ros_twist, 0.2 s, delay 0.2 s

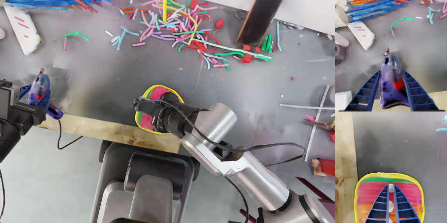R 273 61 27, 8 50 -87, 99 -16 0, 10. L 247 397 79, 66 -3 -75, -8 -100 -3, 51. Camera 297 63 699, -5 -9 -99, 21 -97 8

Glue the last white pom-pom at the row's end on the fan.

right_twist: {linear: {x: 0.000, y: -0.009, z: -0.005}, angular: {x: -0.02, y: 0.01, z: -0.01}}
right_gripper: {position: 0.006}
left_twist: {linear: {x: -0.003, y: 0.008, z: -0.055}, angular: {x: -0.03, y: 0.01, z: 0.08}}
left_gripper: {position: 0.009}
